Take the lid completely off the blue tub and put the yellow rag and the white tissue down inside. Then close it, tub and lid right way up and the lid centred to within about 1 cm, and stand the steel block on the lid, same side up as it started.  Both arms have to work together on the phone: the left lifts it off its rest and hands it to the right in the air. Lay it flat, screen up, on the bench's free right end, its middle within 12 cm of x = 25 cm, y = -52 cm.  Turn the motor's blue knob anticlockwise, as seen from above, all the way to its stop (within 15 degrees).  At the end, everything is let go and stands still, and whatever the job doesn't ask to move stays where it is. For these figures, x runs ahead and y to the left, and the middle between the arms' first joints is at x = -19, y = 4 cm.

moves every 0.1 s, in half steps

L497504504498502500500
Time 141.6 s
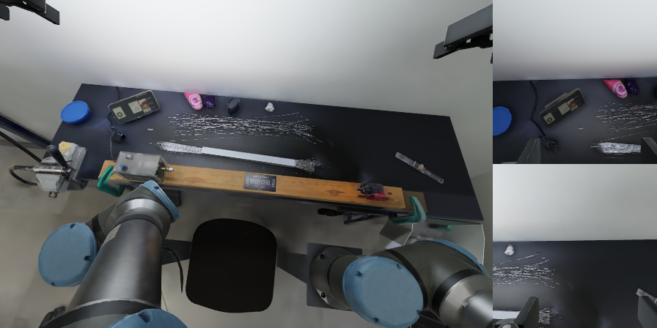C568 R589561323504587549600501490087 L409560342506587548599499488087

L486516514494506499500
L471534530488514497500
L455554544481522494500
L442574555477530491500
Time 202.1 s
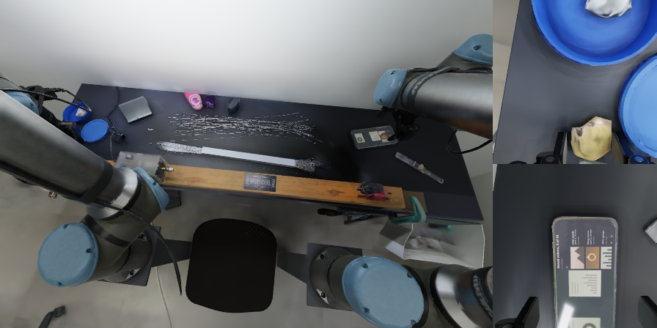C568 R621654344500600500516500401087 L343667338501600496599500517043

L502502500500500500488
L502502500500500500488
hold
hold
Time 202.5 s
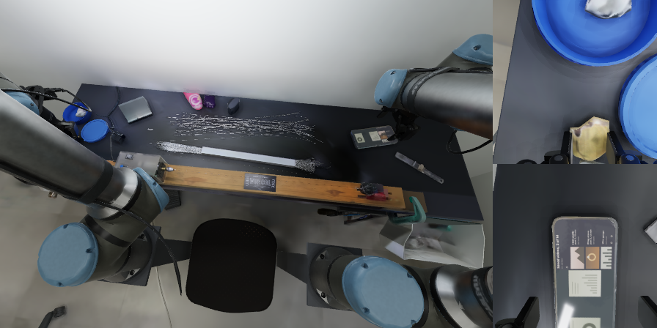C568 R621654344500600500516500401087 L343667338500600497599500517032

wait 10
L502496500
L500488500
L500476502
L498466502
L498464502
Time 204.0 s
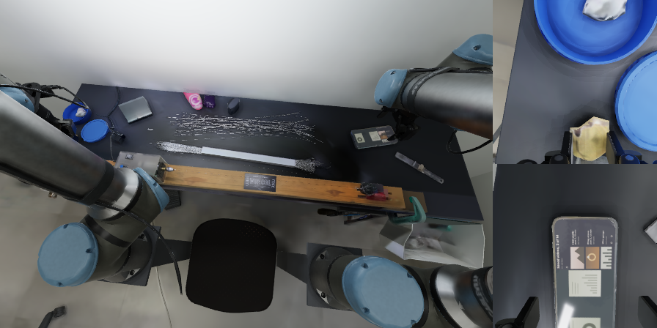C568 R621654344500600500516500401087 L344663338501600496599500517032

L498464502
L499464504
L498472502
L498484502
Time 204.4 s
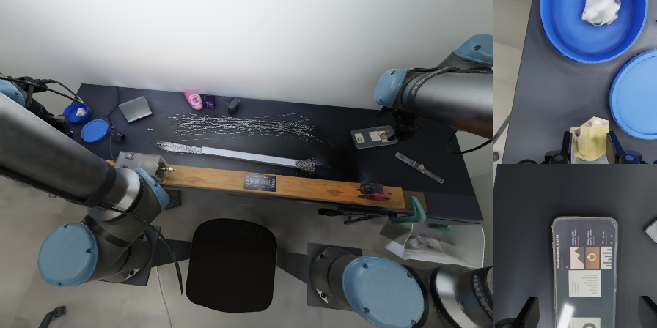C568 R621654344500600500516500401087 L344658339501600496599500517032

L498494500
L498496500
L498496500
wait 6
L499500506500506500500
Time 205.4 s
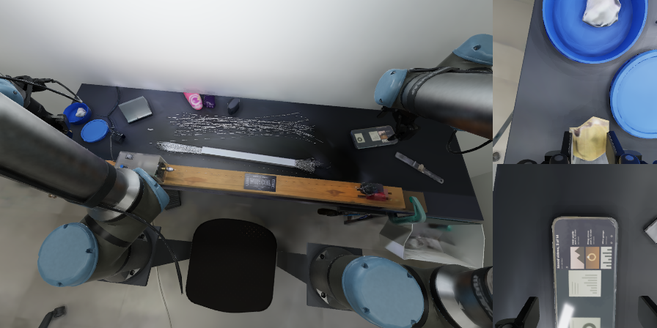C568 R621654344500600500516500401087 L343658339501600496599500516032

L494498521502518500500
L487496544504538498500
L484494564506556497500
L483494577506568497500
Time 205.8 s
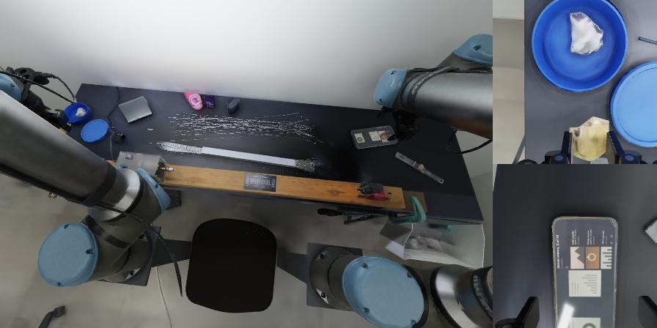C568 R621654344500600500516500401087 L341656347501600499600499491032

L486496582506572497500
L486498582506572497500
L489498576506566499500
L493500561504552500500
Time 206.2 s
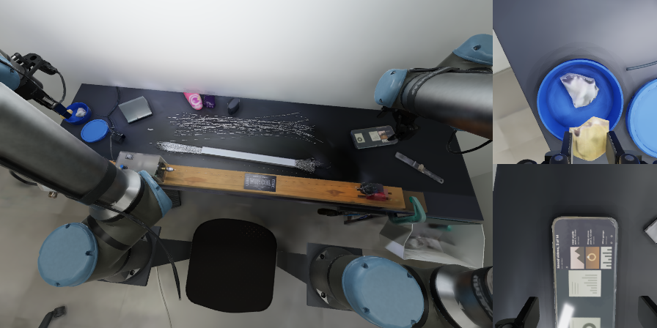C568 R621654344500600500516500401087 L338655361502600502587500450032

L497500541502534500500
L500502518500514500500
L502504504
L502504500
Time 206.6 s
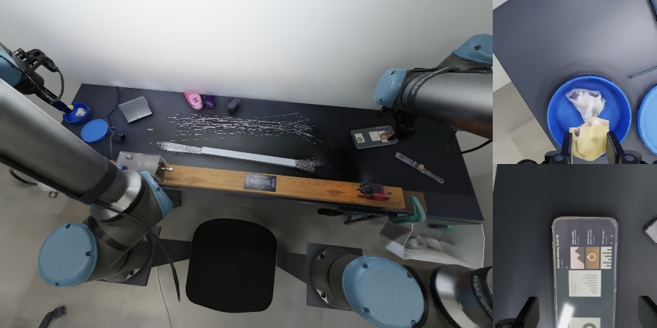C568 R621654344500600500516500401087 L338655365502600503581500441032

L502504500
L502504500
L502504500
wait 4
L500512500
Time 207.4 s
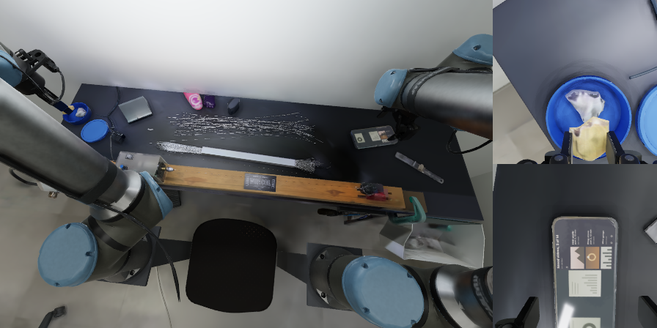C568 R621654344500600500516500401087 L338655365502600503581500441032

L500522500
L500530500
L500528500
L500524500
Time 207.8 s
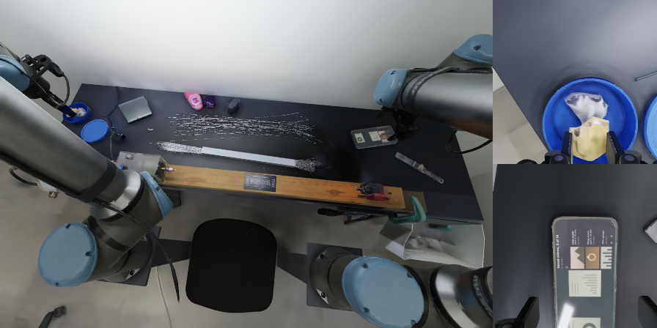C568 R621654344500600500516500401087 L338660365502600503581500441032

L500514498
L500510500
L500510500
L500512500
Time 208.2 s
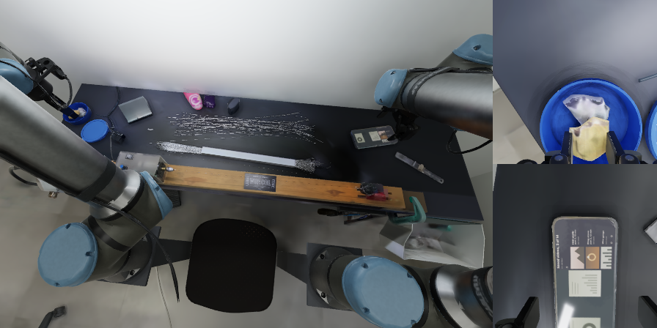C568 R621654344500600500516500401087 L338663365502600503581500441032

L500508498
L500504500500500500508
L498500500500500500508
L498500500500500500508
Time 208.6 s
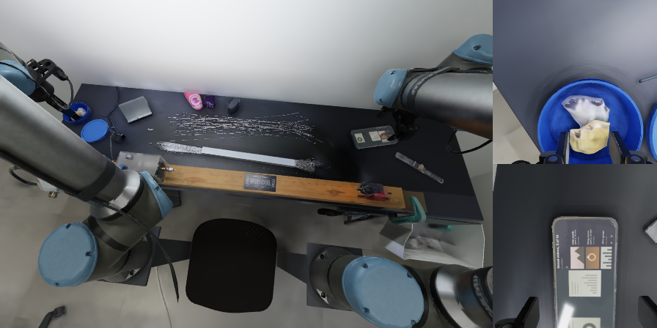C568 R621654344500600500516500401087 L338663365502600502581500441040

hold
hold
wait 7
L500488500
L502476500
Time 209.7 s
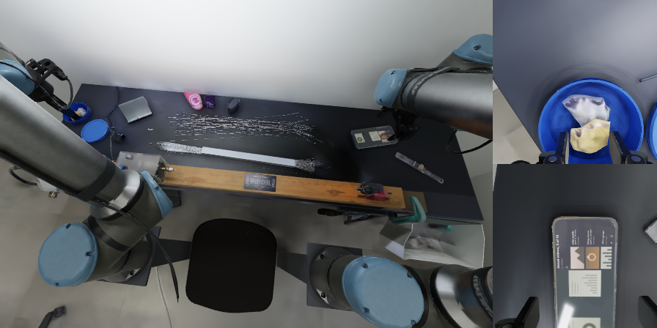C568 R621654344500600500516500401087 L338663365502600502581500441040

L500466500
L500462502
L498464502
L500476502
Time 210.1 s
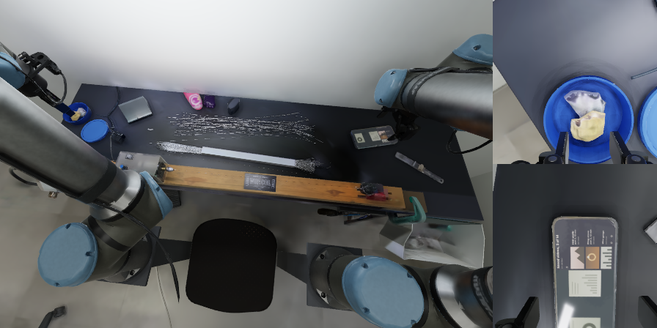C568 R621654344500600500516500401087 L338657365502600502581500441040

L500490500
hold
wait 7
L510502487
L535508453498490500500
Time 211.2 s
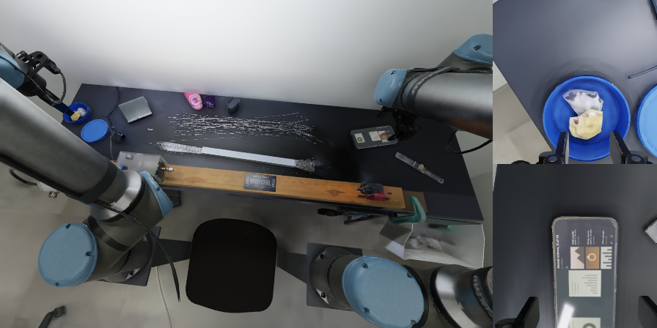C568 R621654344500600500516500401087 L339657363502600502581500442040

L566518411496482500500
L585524385496474502500
L585526387496476502500
L563520420498482502500
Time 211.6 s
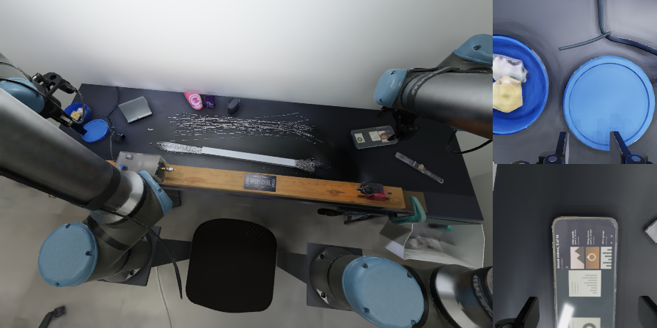C568 R621654344500600500516500401087 L353661345501600500589500454040

L530510462498492500500
L507502491
hold
hold
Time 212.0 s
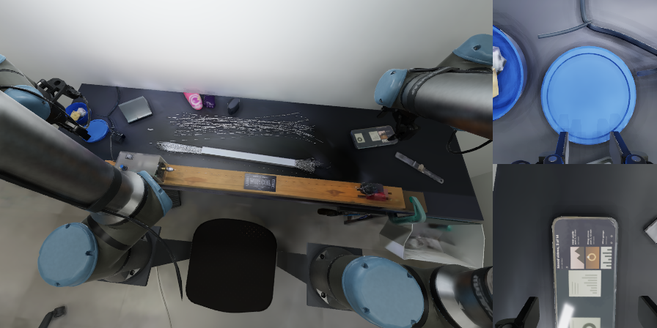C568 R621654344500600500516500401087 L356661342500600500590500456040

hold
L500506500500498500518
L500512498500498500517
L500516498500498500535
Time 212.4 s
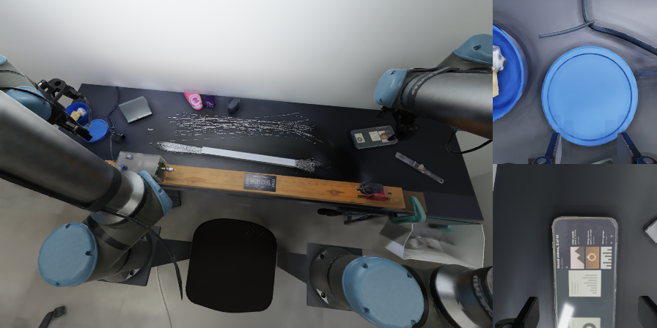C568 R621654344500600500516500401087 L356662342500600500590500456055

L502518498500498500521
L502524500500498500529
L502530498500498500517
L502530498500498500512
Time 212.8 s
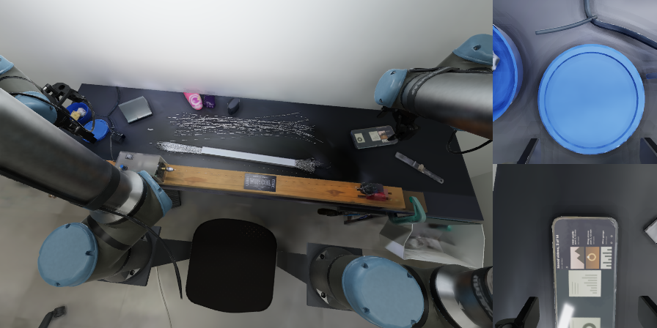C568 R621654344500600500516500401087 L356666341500600500590500457086

L502524500
L502518502
L505512505
L507508507
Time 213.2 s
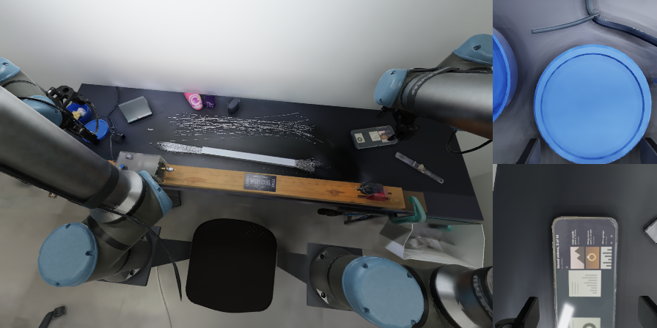C568 R621654344500600500516500401087 L356669342500600500591500458087

L507504509
L503502510
L503502506
hold
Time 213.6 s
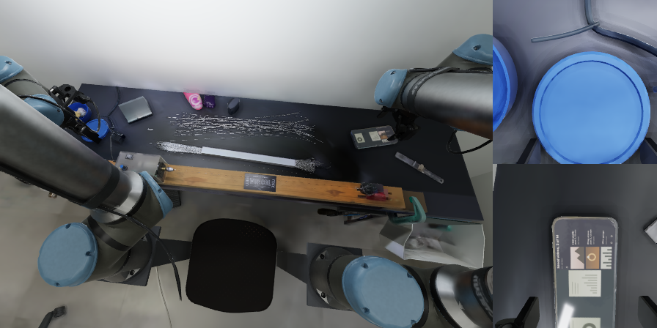C568 R621654344500600500516500401087 L357669343500600500591500458087

L502502500498500500483
L500502500498500500483
L500502500500500500483
hold
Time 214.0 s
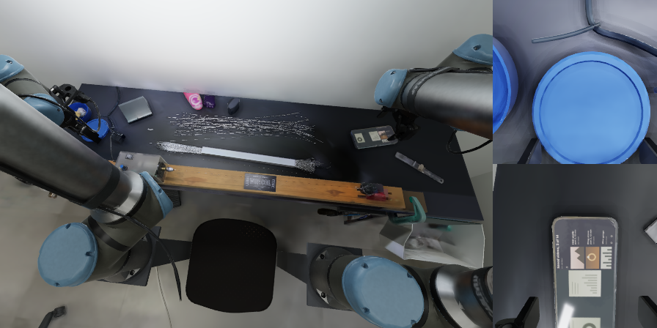C568 R621654344500600500516500401087 L356669344499600500591501458085

hold
L502502498
L502502498
L502502498
L502502498
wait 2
L501490494
L501480488
